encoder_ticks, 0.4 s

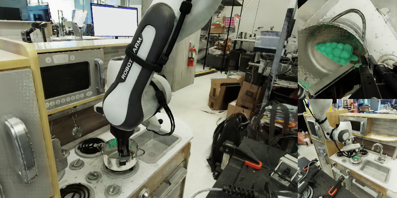R joints 9 54 -5 -104 2 161 -50, 628 40 69, 6 -4 -100, -82 57 -8, 6. Camera 233 397 496, 59 -72 -36, -76 -65 4
2152,2664,1992,866,2070,3884,1474,6

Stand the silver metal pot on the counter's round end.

2124,2615,1994,836,2061,3867,1452,0
